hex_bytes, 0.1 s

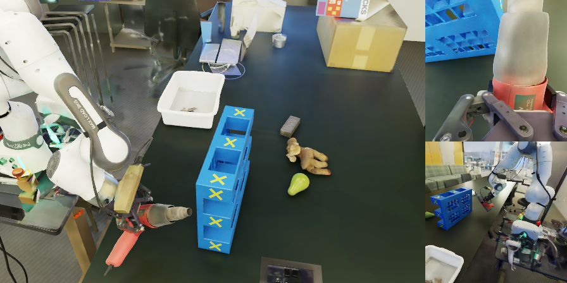R -183 908 740, 62 77 14, -20 33 -92, 71. Camera 1062, 0 64 77, 100 0 0

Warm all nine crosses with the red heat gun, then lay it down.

75B7C17F27D2780844A89
